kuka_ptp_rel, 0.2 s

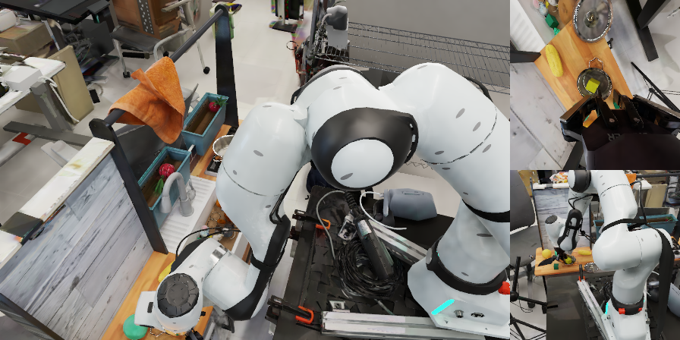R joints 13 52 11 -107 -62 158 13, 557 255 59, 23 -11 -97, -87 42 -25, 34. Camera 279 460 926, 25 -65 -72, -93 -36 0

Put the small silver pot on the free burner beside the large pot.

PTP_REL {A1 0.49, A2 1.06, A3 -0.44, A4 1.04, A5 0.20, A6 -0.02, A7 0.18}
GRIP(34.7)
